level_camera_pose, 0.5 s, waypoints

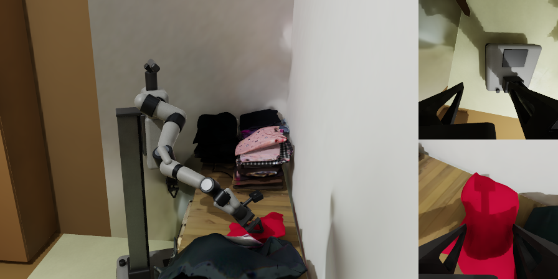R 182 816 1254, 65 71 27, 38 0 -93, 89. L -234 1141 2113, 6 100 1, 26 -1 -97, 89. Base. Camera 919, 0 34 94, 100 0 0
R546704564565571527538500407089 L441785778506600501526499403089 B500500500

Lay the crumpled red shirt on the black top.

R548709564565571526538499407089
